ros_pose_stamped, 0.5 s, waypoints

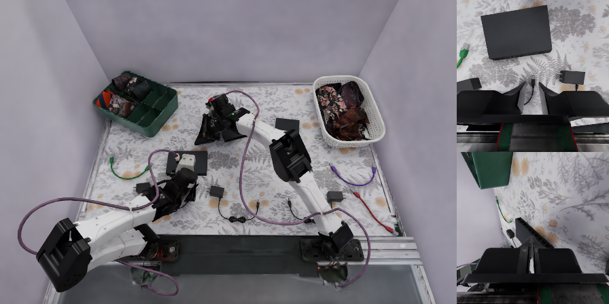R 411 163 52, 12 76 -64, 16 -65 -74, 0. L 207 184 48, 70 -9 -71, -14 -99 -1, 30. Camera -188 19 950, 52 2 -85, 0 -100 -2
right_pose: {position: {x: 0.4106, y: 0.1635, z: 0.0517}, orientation: {x: -0.904, y: -0.048, z: -0.088, w: 0.416}}
right_gripper: {position: 0.0000}
left_pose: {position: {x: 0.2073, y: 0.1844, z: 0.0479}, orientation: {x: 0.922, y: -0.067, z: 0.380, w: 0.023}}
left_gripper: {position: 0.0301}

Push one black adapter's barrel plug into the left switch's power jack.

right_pose: {position: {x: 0.4106, y: 0.1635, z: 0.0377}, orientation: {x: -0.906, y: -0.050, z: -0.089, w: 0.411}}
left_pose: {position: {x: 0.2073, y: 0.1844, z: 0.0359}, orientation: {x: 0.922, y: -0.069, z: 0.381, w: 0.029}}
left_gripper: {position: 0.0300}
